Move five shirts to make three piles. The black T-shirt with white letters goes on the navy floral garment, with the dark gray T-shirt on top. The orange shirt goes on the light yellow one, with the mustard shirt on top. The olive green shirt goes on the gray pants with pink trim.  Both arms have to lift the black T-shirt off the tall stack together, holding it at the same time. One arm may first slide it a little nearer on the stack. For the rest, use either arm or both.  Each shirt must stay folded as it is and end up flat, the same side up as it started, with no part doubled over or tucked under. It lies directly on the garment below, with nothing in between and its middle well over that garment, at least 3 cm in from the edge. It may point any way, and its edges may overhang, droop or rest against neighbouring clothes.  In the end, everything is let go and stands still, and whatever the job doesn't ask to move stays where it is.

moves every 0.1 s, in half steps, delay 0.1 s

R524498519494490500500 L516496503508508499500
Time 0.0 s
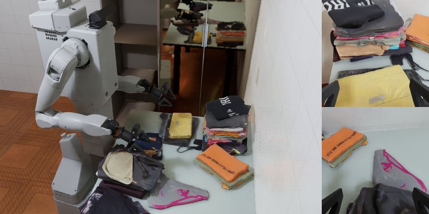C535 R481792576588536468466500406089e334784635 L521796692587537469466503406089e371783743

R543500535486478503500 L532492505518518498500
R555498544484472504495 L544486509522522496494
R554496536482474504495 L548482514523522494494
R554498536482474504494 L544484509522522496493
R555498539482472504500 L544488509524522495500
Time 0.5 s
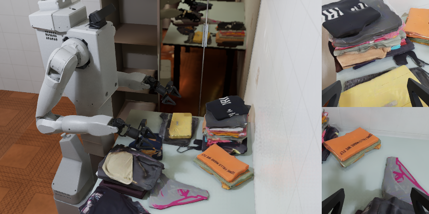C535 R492791586592535480483488402084e338786625 L529794693583540461452515413082e383784754

R554498538482474504500 L544486509524522495495
R554496536482474502500 L544486509524522495500
R554496538484474502495 L544486509522522496494
R556498535482474504495 L544486509522522496500
R557496532482476504494 L545486511524522495494
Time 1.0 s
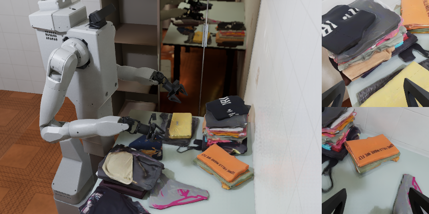C535 R506790599593536498508474404078e348788608 L539791695576546454437531429073e402781770

R557494532482474502500 L545486511524522495500
R557494532482474502500 L545486513524520495495
R555496533482476504500 L545486511522520496500
R557494532484476504495 L544484509522522496494
R557494534484474502495 L545484511521522494500
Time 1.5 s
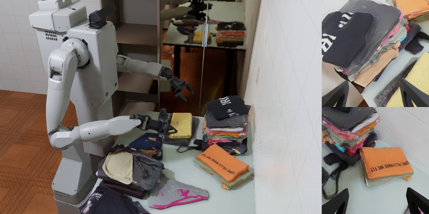C535 R520789611591540514531461413073e364788594 L548789696567554449426544449064e422774783

R559494532482474502494 L548482514523520494495
R559494532482476502500 L546484515524520495500
R560490531484476502500 L545482513522522496494
R559490534484476502500 L548480514521520494500
R556492531484476502495 L548482514521518494495
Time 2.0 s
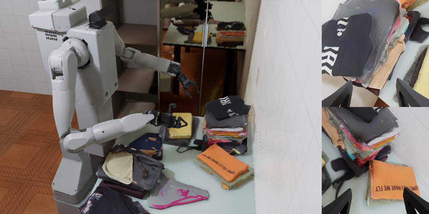C535 R533788623584545529551450429066e383785585 L558787698558562447420553473054e439764791

R555492529484478502495 L545482511521520494500
R551492524486480503500 L540482511518518496500
R545492524488482502500 L538482511515514494500
R539492520492486501500 L531486510513512495500
R532496522494488500500 L524490508512510498500
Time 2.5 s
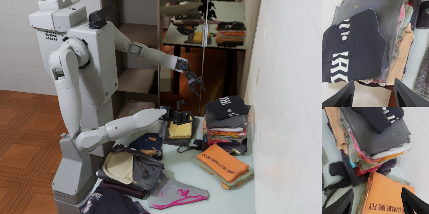C535 R545787630577551537563443447061e401780579 L567784700552568448419558494050e452755794

R524498519494490502500 L519492506510508498494
R519500516494490502500 L517492506509506497494
R532498524492484503494 L510494505506504498500
R545498535488480502494 L505496502
R559488538485478501494
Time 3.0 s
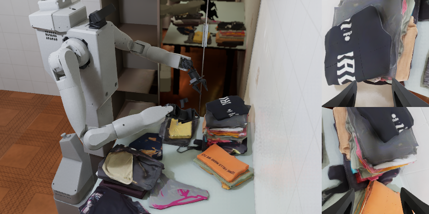C535 R551788636571556543571442460057e411776579 L571783701551570450419559502044e457752794

R560482542485476501500
R555484539488476502500
R554486536488480502500
R546492532488482502495
R542494533490482502495
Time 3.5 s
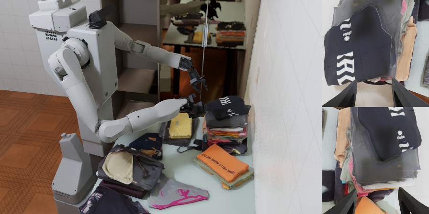C535 R565786646561563548577439482051e430767582 L571783701550571450419559502044e457752794

R538494533490482502500
R536494529491484503500
R523492517496492501500
R520494514498494501500
R516500515496492501500
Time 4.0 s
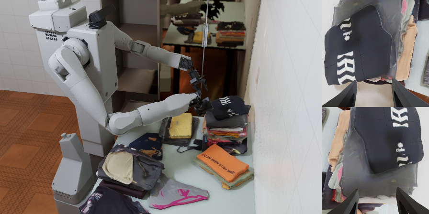C535 R573784652554567551579439497048e442760587 L571783701550571450419559502044e457752794

R513506512495494504500
R510502516497492503500
R510500516498492501500
R513496512498494501500
R507500506
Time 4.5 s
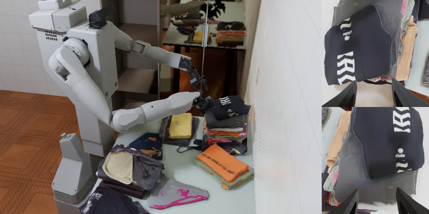C535 R576784655550570551580440504048e447757590 L571783701550571450419559502044e457752794

R505504509499498503500
R508504510498496501500
R505504509
R503500508499496503500
R502502506
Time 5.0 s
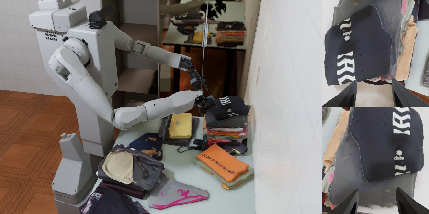C535 R578784656549571551580440507048e449755591 L571783701550571450419559502044e457752794

R501500504
R500502504
R497504503
R497504503
R497504503
R499504503
hold
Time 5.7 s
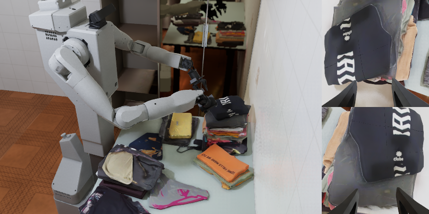C535 R578784657548571551580441508048e450754592 L571783701550571450419559502044e457752794

hold
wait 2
R503514509 L506516493
R509528518 L510530486
R512532521 L512534481
R509532524 L510532475
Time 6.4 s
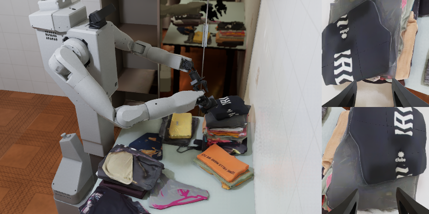C535 R579787658547572551580441508048e451754594 L572787701550572452419559504044e458753792

R508528521 L510526475
R509526518 L512522481
R508528516 L513520483
R506528517 L511522483
R506526517 L509524484
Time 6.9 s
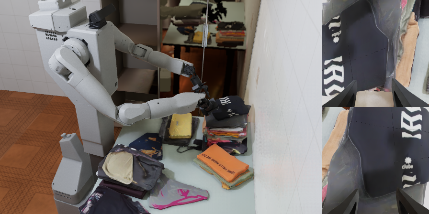C535 R582794663547572551580441508048e453754600 L575794697550572451419559503044e459757787

R509528514 L509526484
R510530511 L512528485
R509532507 L512530487
R508524505 L509524490
R505520502 L506518493
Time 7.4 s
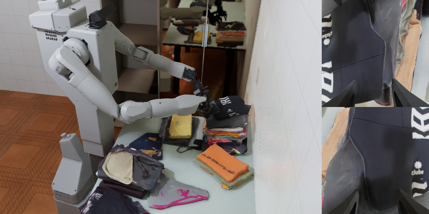C535 R584801666547571552580440508048e454754605 L577801695550572451419559503044e460760783

R502514499 L504508494
R499512496 L503500497
R499512496498500501460e501496491 L502498495499500498460
R499512496498500501460 L500498496499500498460
R500504494500502500467 L500500496498500501472
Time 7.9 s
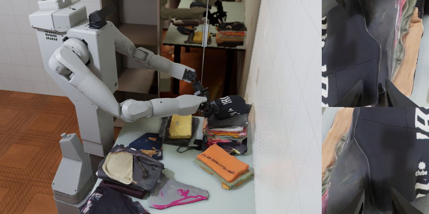C535 R585802667548571552579440509025e455753606 L578802695551571451420560504025e460761782

R497502492499500503483 L496504495499500503480
R499504496500500500484 L497504497499500503481
R499504498500500500484 L497504499501500502481
R499502496 L497504499
R499480496 L497482499
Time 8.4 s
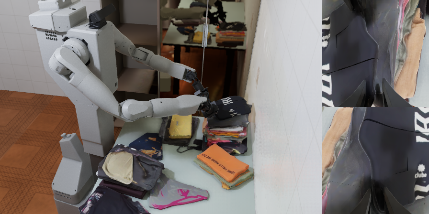C535 R585802667548571552579440509016e455753605 L578801694551571451420560504020e460760782

R499456498 L497458499
R503442497 L501442502
R507432502 L504434500
R509446507502500495490 L510450505
R512462508502500493490 L510472505
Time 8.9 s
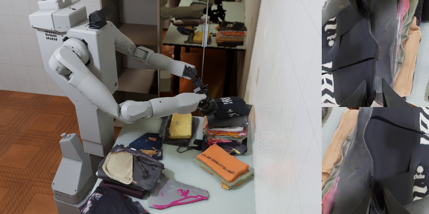C535 R582797665545574551582443510015e455753602 L577794693549572451418558504019e461759783

R507482506 L505488502
R506486504 L503492503
R506490504 L501492504
R506490504 L501494504
R506490504 L501496504
